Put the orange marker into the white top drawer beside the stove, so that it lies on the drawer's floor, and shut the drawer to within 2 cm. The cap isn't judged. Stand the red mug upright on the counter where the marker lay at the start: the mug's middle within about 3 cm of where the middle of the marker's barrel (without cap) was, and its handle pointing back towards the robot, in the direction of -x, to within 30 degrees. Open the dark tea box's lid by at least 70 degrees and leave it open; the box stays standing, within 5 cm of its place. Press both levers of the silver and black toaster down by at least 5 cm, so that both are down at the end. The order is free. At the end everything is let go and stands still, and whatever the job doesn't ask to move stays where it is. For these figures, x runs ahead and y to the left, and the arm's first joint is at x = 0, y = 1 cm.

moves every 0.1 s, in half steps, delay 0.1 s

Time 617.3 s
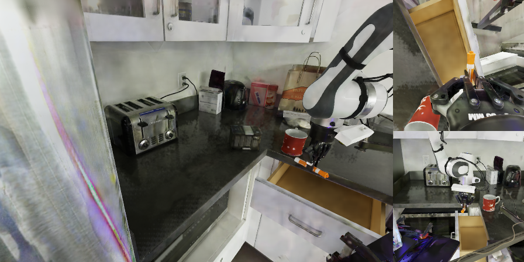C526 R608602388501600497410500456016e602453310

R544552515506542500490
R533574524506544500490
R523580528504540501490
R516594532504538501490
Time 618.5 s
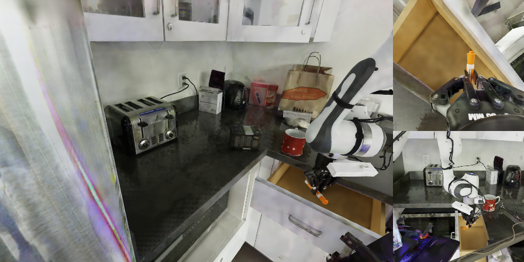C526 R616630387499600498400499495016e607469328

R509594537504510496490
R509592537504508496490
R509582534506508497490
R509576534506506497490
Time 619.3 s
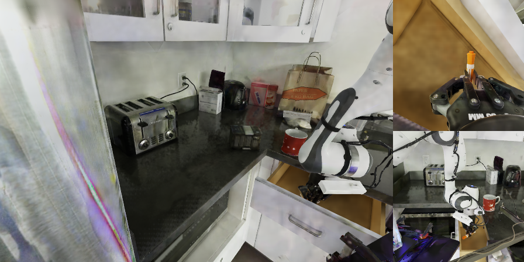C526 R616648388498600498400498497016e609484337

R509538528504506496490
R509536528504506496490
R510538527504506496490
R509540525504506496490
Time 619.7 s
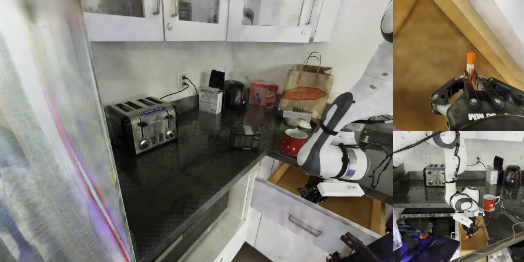C526 R616651388498600497400498497016e609486339

R509538525506506497490
R509534525506506497490
R509528525504506496490
R509524525504506496490
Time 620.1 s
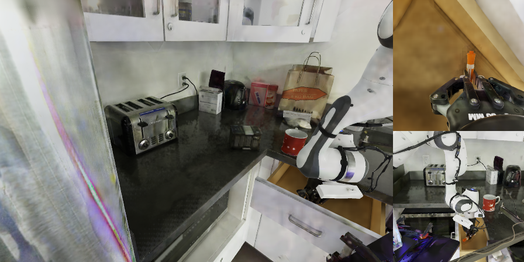C526 R616653388498600498400498497016e610488340

R509520525504506496490
R510520524504506496490
R507518521504506496490
R504516513
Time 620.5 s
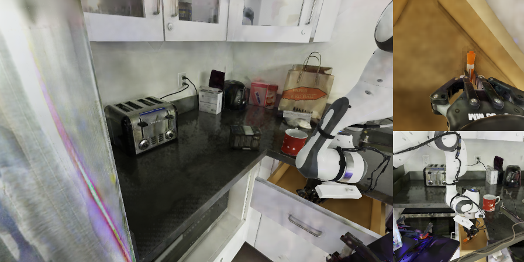C526 R617654390499600499400499498016e609490340

R501510507
hold
hold
R501494499
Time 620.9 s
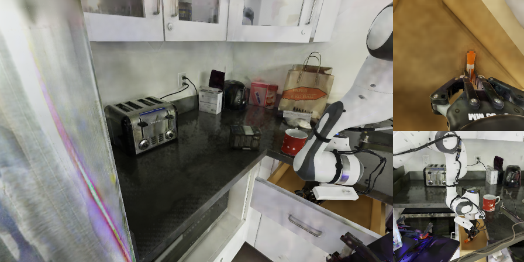C526 R617656392500600500400500500016e608492342

R501494499
R500494497
R499494496
R499494496
R499494496
R499494496
R499494496
R499494496
R499494496
R499496496
R499496496
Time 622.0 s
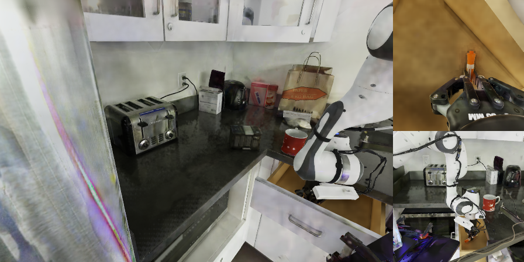C526 R617656392500600500400500500016e608492342

R499498496
R499498496
hold
hold
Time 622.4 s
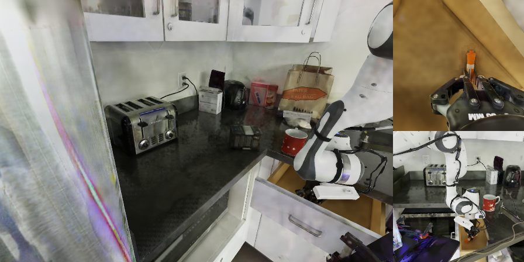C526 R617655391500600500400500500016e608491341

hold
hold
R499502501500498500517
R499502501500498500517
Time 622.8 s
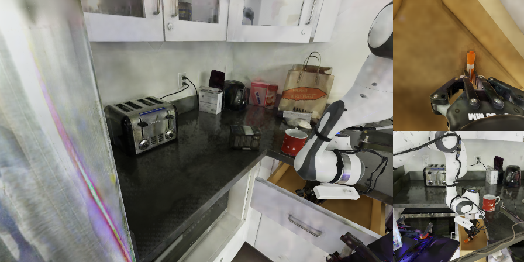C526 R617655391500600500400500500016e608491341

R499502501500498500517
R499502501500498500516
R499502501500498500506
hold
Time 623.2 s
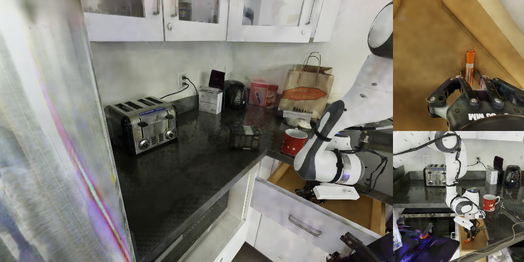C526 R617655391500600500400500500033e608491341

hold
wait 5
R501476501500506500500
R501452501500514500500
R501408499501528501500
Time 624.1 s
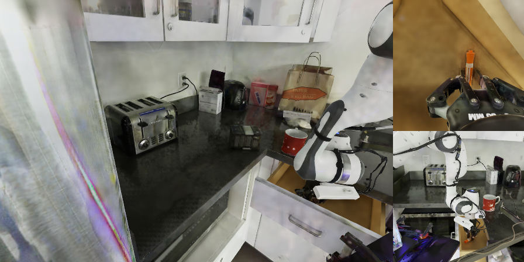C526 R617654392500600500400500500033e608489340

R500370494500540503500
R486346475497548503494
R472332458497552503494
R442348428497554503484
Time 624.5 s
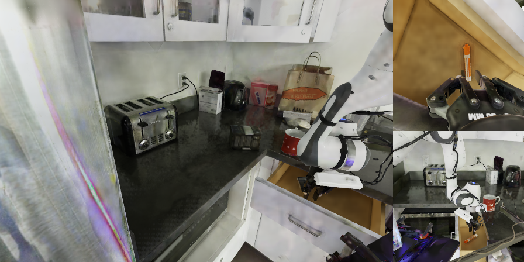C526 R618640394500600502401499515029e606479335

R420366404496556501489
R433410414496542501483
R436440414496536501492
R443458418497534500493
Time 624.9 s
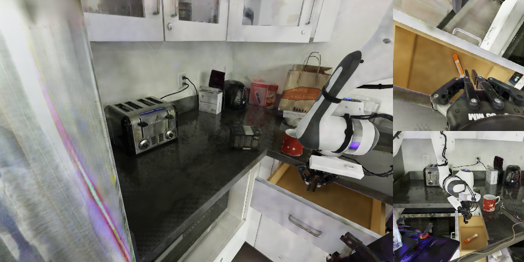C526 R607622384499600502407498537007e598463323

R445468417497538500500
R457474438500530500500
R455480441501530499495
R452486441504532499495
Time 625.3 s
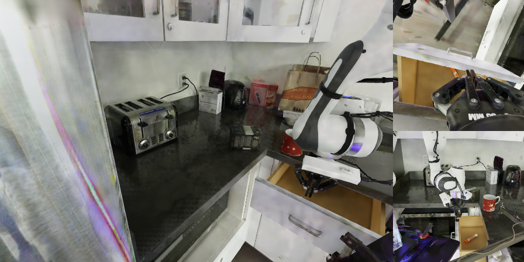C526 R600620375498600500412499547007e594458318

R445492434504536499500
R455492446504530499500
R455510449504534499500
R455526452504538499500
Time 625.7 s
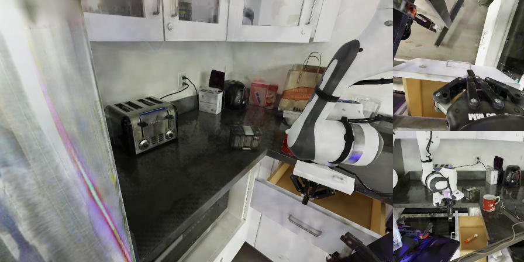C526 R592620366499600500418499558003e589456315

R457538455504540499490
R470562468504540499497
R484586484503538500498
R497604494503540500500
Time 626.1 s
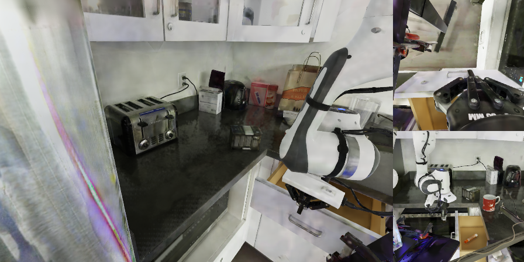C526 R586625359499600502429498571000e587460319

R504588504501532499500
R506596511500532500500
R501600518503534500500
R499608521503536500500
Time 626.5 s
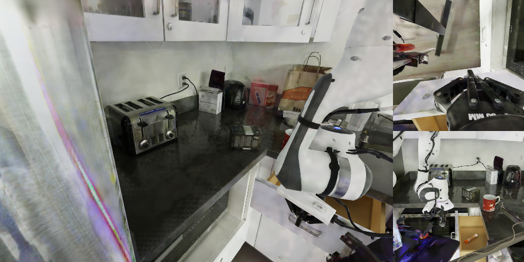C526 R587636357500600502439498579000e589470329

R500592517503530500500
R507596521503528500500
R513596530504530499500
R523576540507524499500
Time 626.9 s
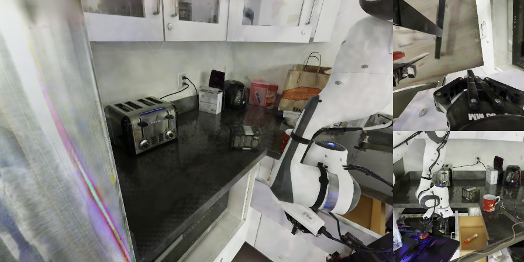C526 R587647358500600502446498584000e592479336

R528556545508516497500
R533536549510508496500
R537522554510504493500
R551514565511498491500
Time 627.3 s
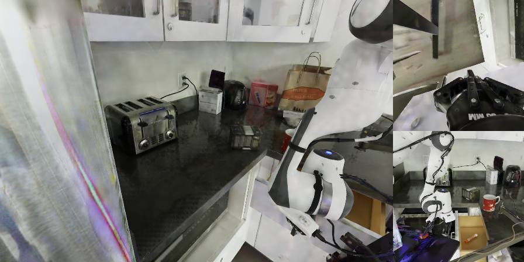C526 R591653364501600506452495588000e594487341

R564510572514492489500
R567510572514492489500
R578508586516490487500
R588506596517490486500
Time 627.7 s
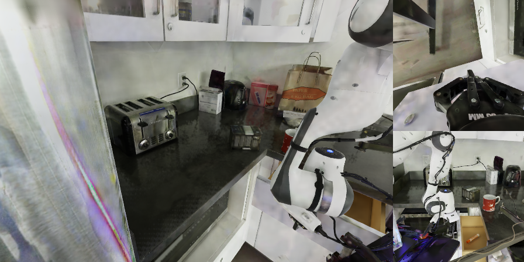C526 R596653369503600509449494586000e595488341

R594506601520490486500
R597504604521490484500
R598502606521490484500
R597502604521490484500
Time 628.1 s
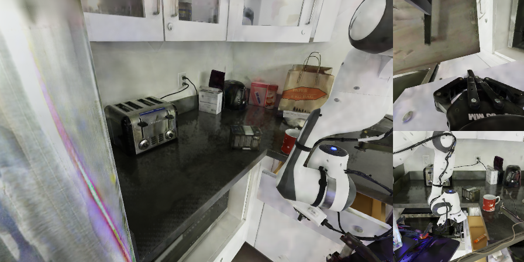C526 R605653379507599515443491582000e597490342

R597502604521490484500
R595502600520490486500
R588502593520490486500
R571502576516492487500
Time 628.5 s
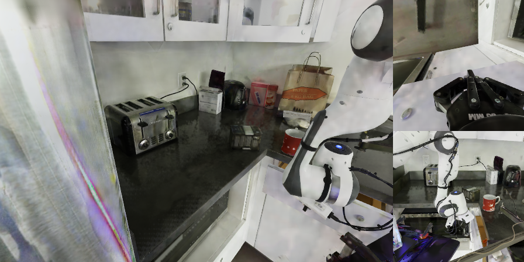C526 R616653392511597523438488578000e601493343

R562504568514494489500
R554504559513494490500
R550506555511494491500
R545506551511494491500
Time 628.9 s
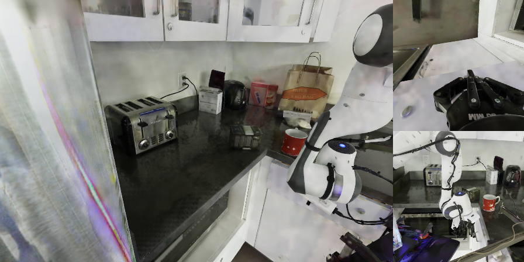C526 R622652398513595527435487575000e603495344

R538506544510496493500
R537506542510498493500
R534506539510498493500
R534506539510498493500
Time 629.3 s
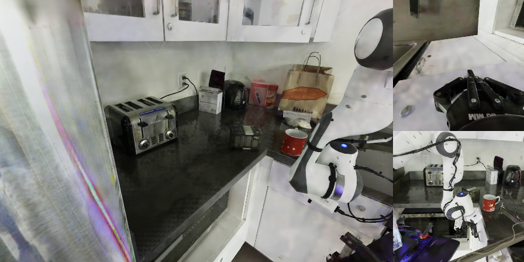C526 R625652401513595529434487574000e605496344

R534506539510498493500
R535506541510498493500
R534506539508498494500
R530506535508498494500
